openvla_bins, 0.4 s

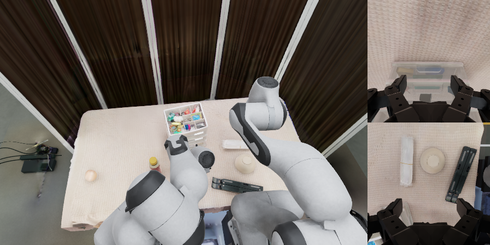R 283 49 995, 1 56 83, 6 83 -56, 85. L 51 162 1176, -12 5 99, -97 22 -13, 70. Camera 1182, -3 -56 -83

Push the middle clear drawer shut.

done
